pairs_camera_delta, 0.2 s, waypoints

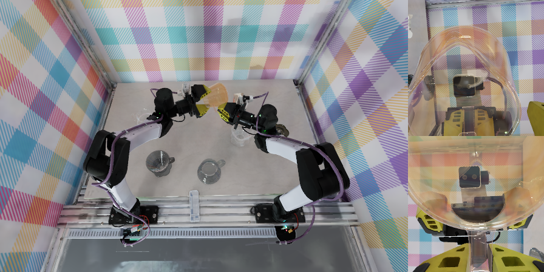R 67 -107 757, -91 -38 16, -4 48 88, 14. L 16 -152 774, 92 -33 20, 2 -46 -89, 93. Camera 854, -1 -50 -87

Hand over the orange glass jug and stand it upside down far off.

R: position x=+2 y=-8 z=+6 rotation rx=+0.4 ry=+0.3 rz=-0.6 grip=-14 | L: position x=-43 y=+28 z=+2 rotation rx=-2.0 ry=-2.9 rz=+1.5 grip=+1
